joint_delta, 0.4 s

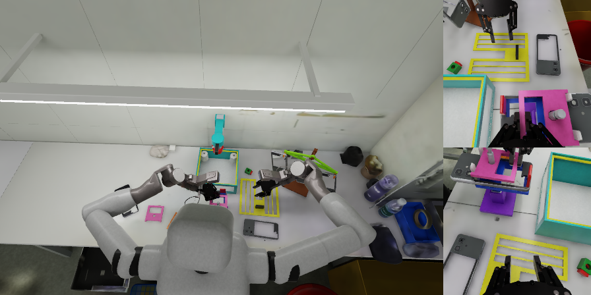R joints 90 70 -107 -91 42 -6 67, 381 -218 132, -8 67 -74, 99 16 3, 36. L joints -59 46 69 -115 -41 44 -40, 340 -27 158, -1 -71 -70, -100 1 0, 8. Camera -126 -46 1235, 57 1 -82, 3 -100 1

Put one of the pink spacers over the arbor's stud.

R500500500500500500500501 L512501509507510486506492
